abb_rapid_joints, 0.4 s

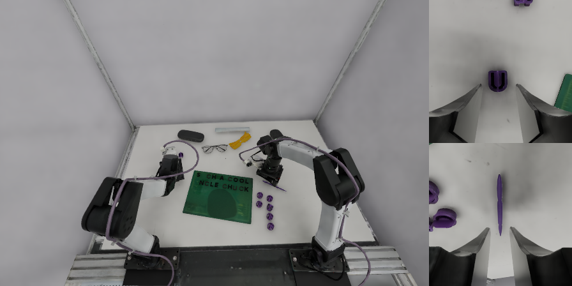R joints 23 112 77 -56 0 -39, 309 -204 39, 0 -1 -100, 88 -48 0, 26. L joints -12 90 32 18 -17 -15, 360 272 35, 76 14 -64, 19 -98 1, 45. Camera -115 52 825, 64 3 -76, 1 -100 -3
T_ROB_R: MoveAbsJ [22.6,111.9,77.3,-56.4,0.3,-39.5], vmax, fine, tool0;
T_ROB_R: g_MoveTo 26.0;
T_ROB_L: MoveAbsJ [-12.2,90.1,32.1,18.3,-17.0,-15.2], vmax, fine, tool0;
T_ROB_L: g_MoveTo 45.0;

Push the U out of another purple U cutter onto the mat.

T_ROB_R: MoveAbsJ [22.2,112.6,75.2,-53.5,0.2,-39.9], vmax, fine, tool0;
T_ROB_R: g_MoveTo 25.9;
T_ROB_L: g_MoveTo 46.3;
